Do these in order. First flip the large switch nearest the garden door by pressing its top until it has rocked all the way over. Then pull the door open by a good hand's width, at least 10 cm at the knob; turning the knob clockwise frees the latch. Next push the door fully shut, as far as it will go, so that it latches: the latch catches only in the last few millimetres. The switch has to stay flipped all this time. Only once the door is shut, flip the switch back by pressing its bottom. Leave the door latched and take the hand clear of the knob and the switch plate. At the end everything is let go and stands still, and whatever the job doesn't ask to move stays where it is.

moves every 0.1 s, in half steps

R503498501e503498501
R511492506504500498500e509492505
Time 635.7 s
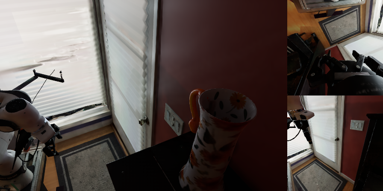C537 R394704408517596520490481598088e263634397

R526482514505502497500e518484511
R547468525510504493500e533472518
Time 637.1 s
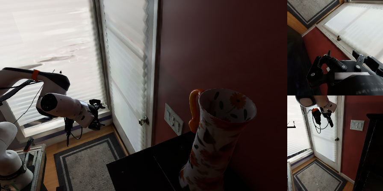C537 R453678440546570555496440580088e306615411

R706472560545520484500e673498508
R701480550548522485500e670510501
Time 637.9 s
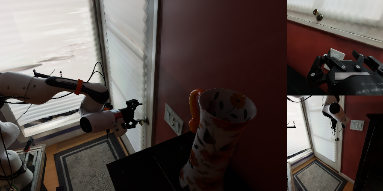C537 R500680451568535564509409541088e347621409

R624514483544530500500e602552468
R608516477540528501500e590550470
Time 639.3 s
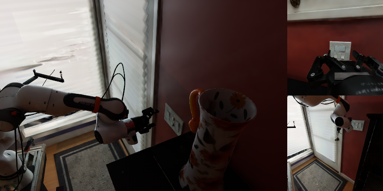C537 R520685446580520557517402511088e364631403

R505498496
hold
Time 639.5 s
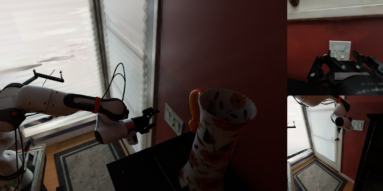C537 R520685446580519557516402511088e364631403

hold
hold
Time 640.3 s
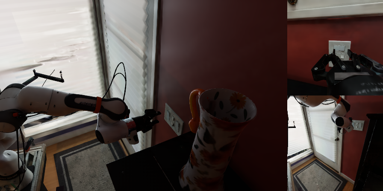C537 R521684446581519556516402510049e365632403

R517504512499498503460
R517506514499498503460
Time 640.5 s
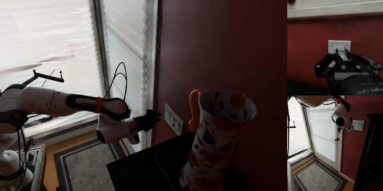C537 R523684447581519556516402510028e366633403

R518506516499498503467
R516506517497498503477
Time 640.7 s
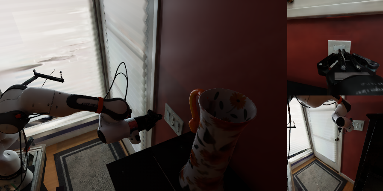C537 R524684447581518556516402510007e367633403

R516506517497498503488
R517506518
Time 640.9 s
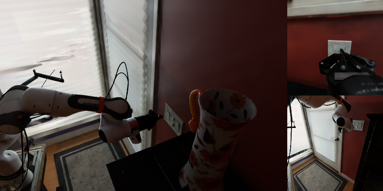C537 R525685448581519556515402510000e368634403

R516504517
R518504516
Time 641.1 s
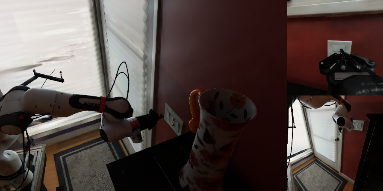C537 R526685449581519556515402511000e369635403

R518504516
R516504517
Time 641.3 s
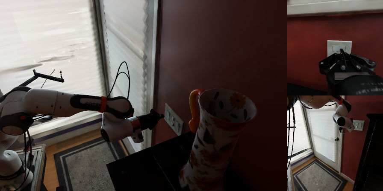C537 R527685449581519556515402511000e370636403

R516504517
R519504518
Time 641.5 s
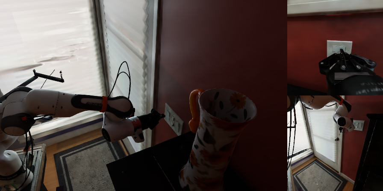C537 R528685450581519556515402511000e371637403

R518504516
R518504516
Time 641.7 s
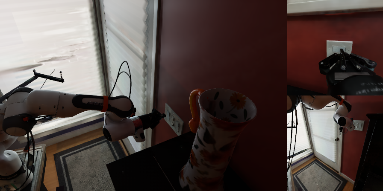C537 R529685450581519556515402511000e372638404

R519506518
R518504516
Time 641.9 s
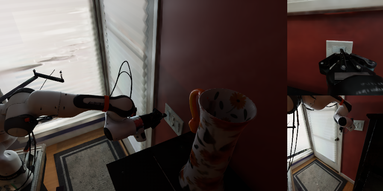C537 R530685451581519556515402511000e373639404

R516504517
R516504515
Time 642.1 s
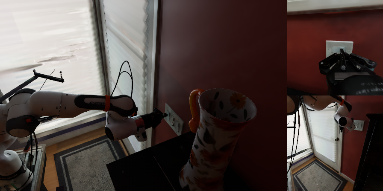C537 R531685451581519556515402511000e374640404

R513504514
R513504514
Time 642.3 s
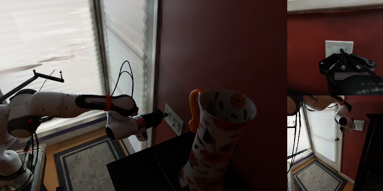C537 R532685452581518556515402511000e375640404

R510504513
R510504513
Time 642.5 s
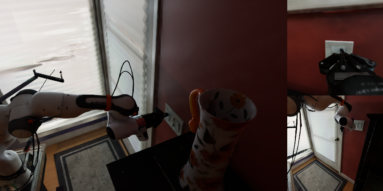C537 R533685452581518556515402511000e375641404

R510506513
R500500500500500500500
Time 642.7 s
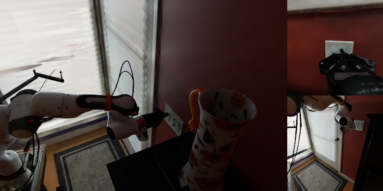C537 R533685452581519556515402511000e375641404

hold
R497500499
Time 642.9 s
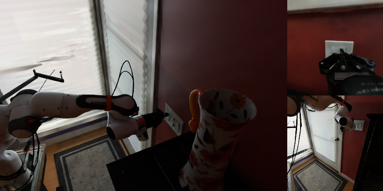C537 R533685452581518556515402510000e375641404

R496500500
R496500500
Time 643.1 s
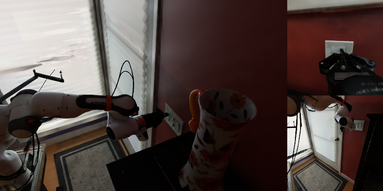C537 R533685452581518556515402510000e375641404

R473500488
R452500476
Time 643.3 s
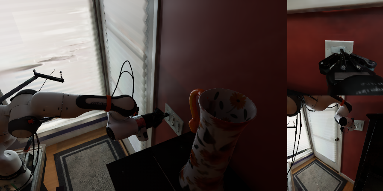C537 R533685451581518555515402509000e375640404

R427518485499500498500
R408534501
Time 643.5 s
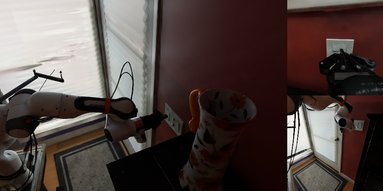C537 R531686449583517554515401509000e373639403

R393548516500498496500
R403542518
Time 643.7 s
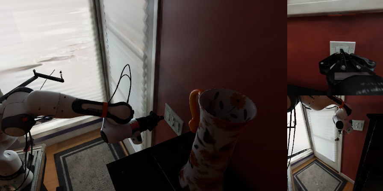C537 R525690451583516553514401508000e371636403

R407546523498498496540
R411548526500500496540
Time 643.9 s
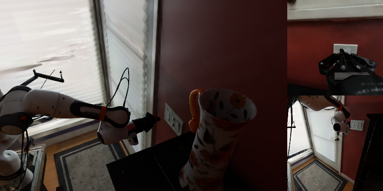C537 R521694453583515553513401507007e369635403

R411554532500500496540
R422544527500500496540
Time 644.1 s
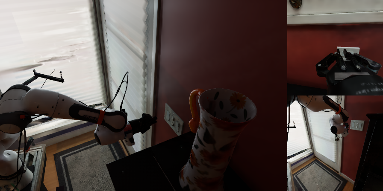C537 R517699455584514552513401507027e368634404

R427544527499500494540
R430546530501500493540
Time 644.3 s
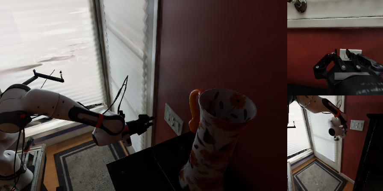C537 R513703458585513552512401506047e367633404

R427552538501502493540
R435542532501500493536
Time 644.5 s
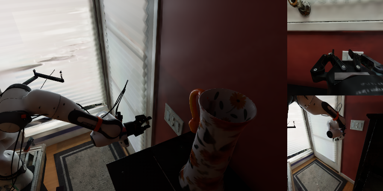C537 R510708461585512551511401505067e367633404

R437544536501502493526
R441546538501502493517
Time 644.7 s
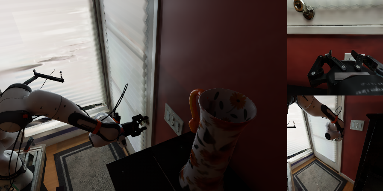C537 R506712464586511550510401505085e367633405

R440554543503502492507
R450546534501502493500
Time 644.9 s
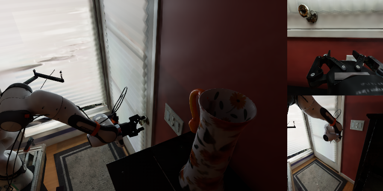C537 R503716467586510550509400504088e367633406

R452552535503502492500
R455558536503504492500
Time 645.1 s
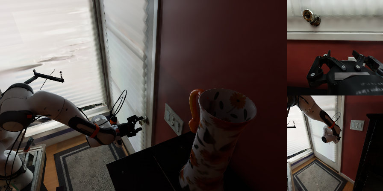C537 R500720470587508549508400503088e368634406

R454566543503504492500
R461556535501502493500
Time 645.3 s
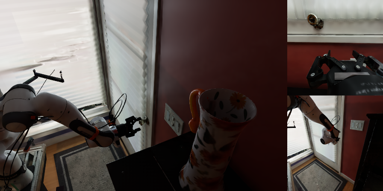C537 R497725474587507548506400503088e370636407

R462558537503502492500e526524499
R463558539503504492500e531530497
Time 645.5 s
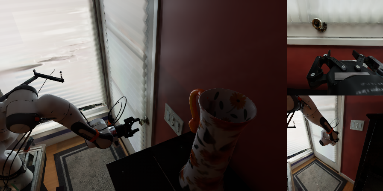C537 R495729477588506548505400502088e372638407

R460562543503504492500
R465554534503504492500
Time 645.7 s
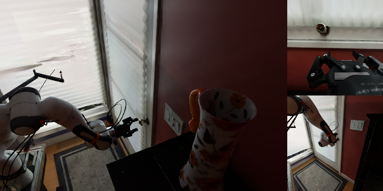C537 R492734482588504548504400502088e375641406

R471550524504506494500
R478544514504506494500
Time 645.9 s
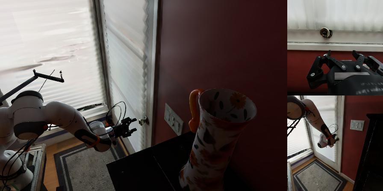C537 R490737485588503548502400502088e378644404

R482540508506508495500
R482536508505506496500
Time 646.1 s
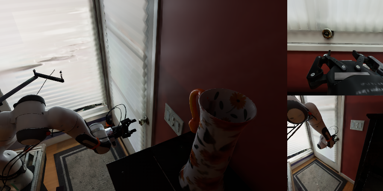C537 R489740486589502546501400501088e381648401

R481530511505506496500
R483524510503504497500e521536473
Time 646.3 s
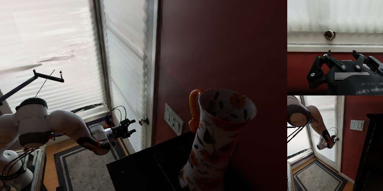C537 R488742488589501546501400501088e383651399

R485518507
R488518503
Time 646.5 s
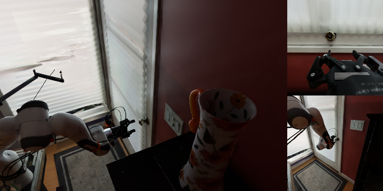C537 R488744488589501545501400500088e384653398

R488516503e514534469
R488516508503502497500e516538468
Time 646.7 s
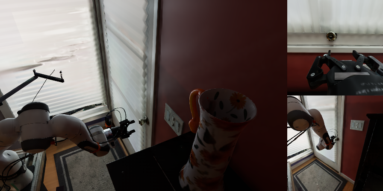C537 R487745489590501545501400500088e385655396

R490512507
R490512502
